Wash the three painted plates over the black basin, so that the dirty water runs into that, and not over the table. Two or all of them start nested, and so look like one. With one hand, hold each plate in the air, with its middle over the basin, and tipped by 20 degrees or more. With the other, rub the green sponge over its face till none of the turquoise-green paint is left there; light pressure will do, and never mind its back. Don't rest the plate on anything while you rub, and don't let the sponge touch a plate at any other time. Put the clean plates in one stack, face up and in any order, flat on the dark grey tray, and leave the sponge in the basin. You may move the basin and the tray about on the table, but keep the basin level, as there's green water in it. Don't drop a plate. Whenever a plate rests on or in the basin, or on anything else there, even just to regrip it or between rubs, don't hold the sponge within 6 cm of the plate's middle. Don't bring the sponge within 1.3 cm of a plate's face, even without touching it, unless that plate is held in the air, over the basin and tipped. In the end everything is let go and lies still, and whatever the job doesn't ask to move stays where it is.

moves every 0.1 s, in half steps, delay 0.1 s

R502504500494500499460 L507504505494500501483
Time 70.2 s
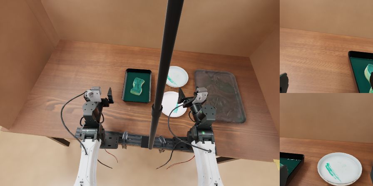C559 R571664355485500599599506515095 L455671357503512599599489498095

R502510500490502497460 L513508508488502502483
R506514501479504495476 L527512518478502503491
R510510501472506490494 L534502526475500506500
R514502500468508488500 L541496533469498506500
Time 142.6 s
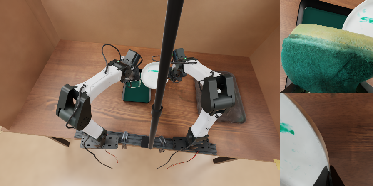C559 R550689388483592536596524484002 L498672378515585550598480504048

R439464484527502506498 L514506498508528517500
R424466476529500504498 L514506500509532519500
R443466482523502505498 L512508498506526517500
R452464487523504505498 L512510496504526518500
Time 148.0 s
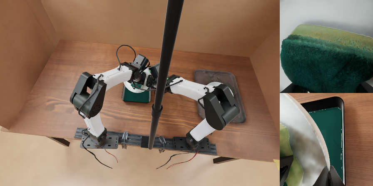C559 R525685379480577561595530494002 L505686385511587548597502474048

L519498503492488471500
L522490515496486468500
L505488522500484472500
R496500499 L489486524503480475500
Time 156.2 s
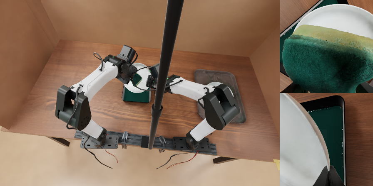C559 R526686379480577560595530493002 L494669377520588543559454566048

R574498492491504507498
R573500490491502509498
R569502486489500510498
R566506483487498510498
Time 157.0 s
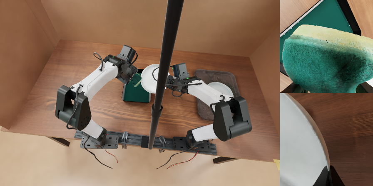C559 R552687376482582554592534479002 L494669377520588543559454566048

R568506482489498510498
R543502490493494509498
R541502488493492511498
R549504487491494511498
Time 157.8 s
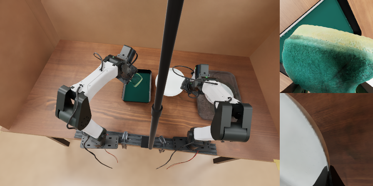C559 R575690370482587545588536467002 L494669377520588542559455567048

R567494501496496513498 L503508504497508505500
R544488512501494510498 L503504504499508504500
R545486516503492510498 L507504507499514504500
R554486513499494510498 L510506511497520506500
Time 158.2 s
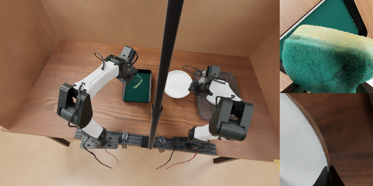C559 R586691367480589541585537462002 L494672376519590539562459566048

R572488510497496510498 L512512514495526509500
R549488515503494510498 L510508511497522506500
R551488515505492509498 L512506510497524508500
R558490512501494510498 L512506512495526509500
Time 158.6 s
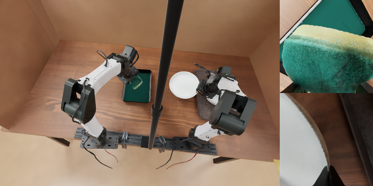C559 R597691365478590537582537457002 L495675377518593532570465562048

R578492511499498510498 L514512516495530511500
R555492517503496508498 L510510513497524508500
R557492514503496508498 L510510513497524508500
R562492511501496510498 L512510514495526509500
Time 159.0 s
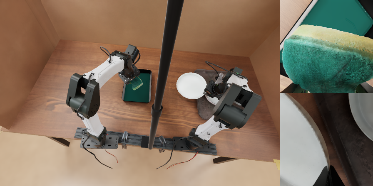C559 R607692363476592533580537453002 L496679378516595525579472555048

R582494511501500510498 L512514516493530511500
R560494514505498507498 L510510513497524506500
R559494514505496507498 L510510513497526506500
R564496511501498510498 L512510512495528509500
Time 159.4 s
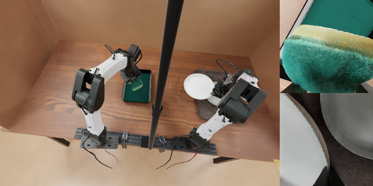C559 R619692362475592529577538448002 L497682380513597518586479547048

R584500510499500510498 L512516516493530511500
R564500511503500508498 L512514512497524506500
R564502509503500506498 L512512512497526506500
R572500506499500508498 L514512512495528509500
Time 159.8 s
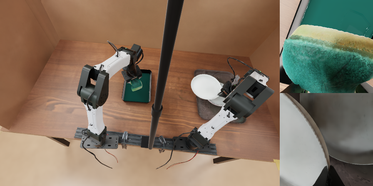C559 R629692361472592527574539445002 L498686381510599512591486538048

R589506504497502508498 L516518516493532511500
R567508505 L514516510497524508500
R565514503502500502498 L514518510495528511500
R571514502501498504498 L516518512493532511500
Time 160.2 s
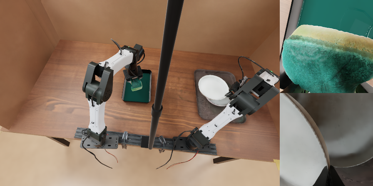C559 R641693360470592524571539441002 L499689383507600506595492529048

R573516500 L516520516494532513500
R570532496 L516528514492538515500
R562538497502498502498 L518530516490544518500
R549546503 L521538517491546519500
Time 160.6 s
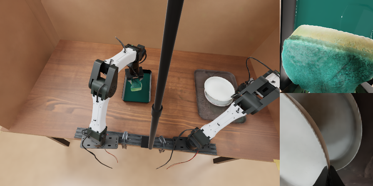C559 R652696359470592523570538440002 L500694385501600497599500515048

R535550503505496503498 L518544516491546519500
R521550507505496503498 L516550512496536515500
R518546510506496501498 L512550510499526510500
R512536510506498501498 L509538507501518508500
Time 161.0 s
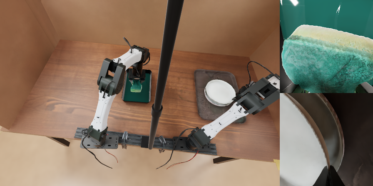C559 R655702358469593522570538440002 L502702386493599491600507498048

R505532505505498505498 L506534503503514506500
R498530502503498508498 L508534501503510506500
R496532501501498508498 L505534493501510506500
R498530500503500508498 L502538486497508506500
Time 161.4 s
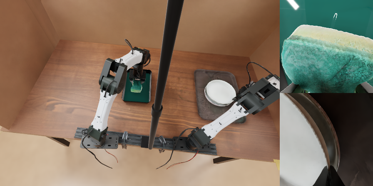C559 R656703359471593523571537440002 L503705389493600493600507496048

R496530501503500508498 L500538484497508506500
R494530499501500510498 L502532486499508506500
R494528499501498510498 L502530486497508506500
R494526501501498510498 L502530488497506506500
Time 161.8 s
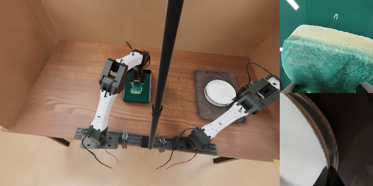C559 R657704359471593523571537440002 L502708388493599493600507495048

R496524501503498508498 L502532488499506506500
R496522503503500508498 L502526488499506506500
R496520501503500508498 L500520486497506506500
R496518501503500508498 L502516488499506506500
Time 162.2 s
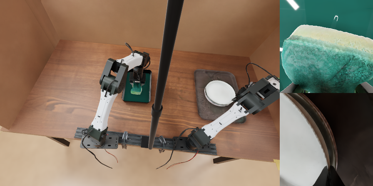C559 R656706359470593523571538440002 L502710388493599493600507495048

R496510503503500506498 L502516488499506506500
R497504505 L502516488499506506500
R497504505 L502516488499506506500
R498504502 L503512490499506504500
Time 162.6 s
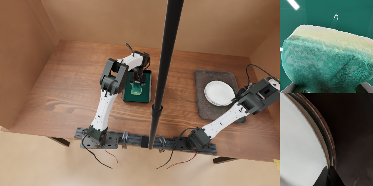C559 R656707359467591525570541441002 L503711388491599493599508494048

L501508494
L498504498
hold
hold
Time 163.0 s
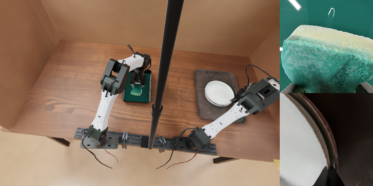C559 R656708359467591525569541441002 L503712387490599493599509492048

R502498500500498498522 L500500500500500500520
R502498500500498498522 L500500500500500500520
R504498499497498496515 L500500500500500500511
R509502493495498493500
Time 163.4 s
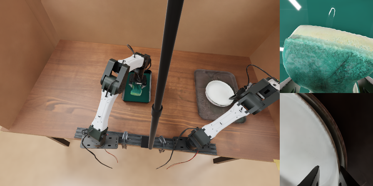C559 R655707360465590527568545442023 L503712387490599493599509492067

R509502493495500493500
R509502493495500493500
R509502493495500495500
R509502493495500495500
R507502493495500495500
R507502493495500495500
R507502493495500495500
R507502493495500495500
R507502493495500495500
R507502493495500495500
R509494493495500495500 L500492500
R509486493495500495500 L500482500
R513464490495498495500 L502462500
R515444490497500494500 L505440503
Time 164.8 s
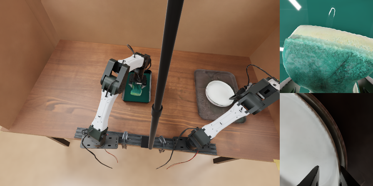C559 R655706359465591525569542441023 L502712386489599491599510492067

R509424489505500491500 L505416505511500494500
R499410490512502488500 L507402505519500489500
R484394484522502481500 L496386488528500484500
R468384476527502478500 L488380473532498481500
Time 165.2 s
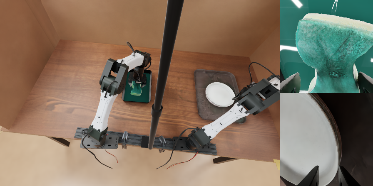C559 R656698356470593523572537441023 L501704384490599493599509492067

R467402480526502482500 L486400474528498484500
R468428486523500489500 L489424479523498489500
R475460497518500498500 L494456487513500494500
R478474503514500502500 L497470492508500497500
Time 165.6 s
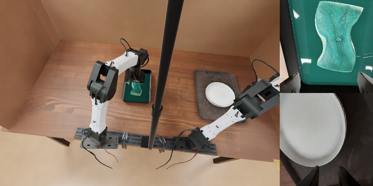C559 R653688352481594529576533444023 L499693380496600504600504492067

R485478506513502504500 L502474500507498495500
R485476508513502504500 L502472502507498495500
R485474508513502504500 L502472502507498495500
R485474508513502504500 L502470502507498495500
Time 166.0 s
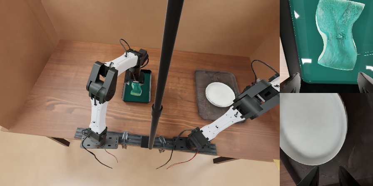C559 R653688352480594529576534444023 L499693380496600505600504492067

R487476508512502502500 L502474502508498497500
R491484505508502503500 L502484500
R494492503 L500494500
hold
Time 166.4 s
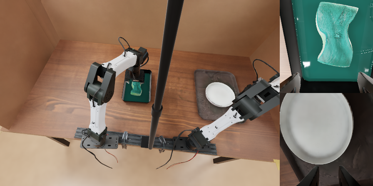C559 R651685353480592535575537446024 L500690380498600508600502493067

hold
hold
hold
hold
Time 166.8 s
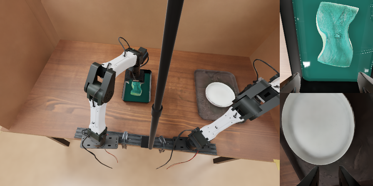C559 R651685353480591535575537446024 L499690380498600508600503493067

hold
hold
hold
hold
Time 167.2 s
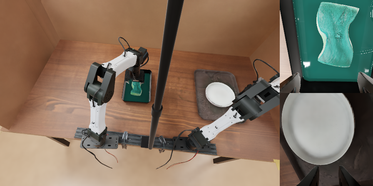C559 R651685353480591535575537446024 L499690380498600508600503493067

hold
hold
hold
hold
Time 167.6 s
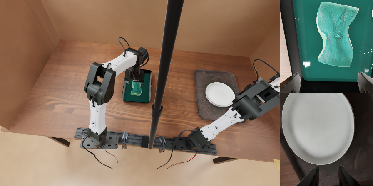C559 R651685353480591535575537446024 L499690380498600508600503493067

hold
hold
hold
hold
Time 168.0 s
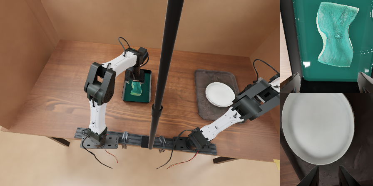C559 R651685353480591535575537446024 L499690380498600508600503493067

done
